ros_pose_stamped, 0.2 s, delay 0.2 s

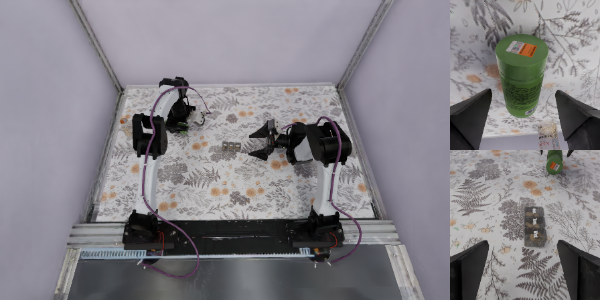R 349 -86 78, 8 100 -1, 100 -8 0, 86. L 479 250 49, -1 -3 -100, -97 23 1, 80. Camera -196 25 966, 51 0 -86, -1 -100 -1
right_pose: {position: {x: 0.3491, y: -0.0856, z: 0.0776}, orientation: {x: -0.523, y: -0.483, z: -0.516, w: 0.476}}
right_gripper: {position: 0.0862}
left_pose: {position: {x: 0.4786, y: 0.2495, z: 0.0491}, orientation: {x: 0.619, y: -0.785, z: 0.006, w: 0.013}}
left_gripper: {position: 0.0800}

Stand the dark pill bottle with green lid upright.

right_gripper: {position: 0.0866}
left_pose: {position: {x: 0.4785, y: 0.2453, z: 0.0308}, orientation: {x: 0.616, y: -0.787, z: 0.010, w: 0.015}}
left_gripper: {position: 0.0808}
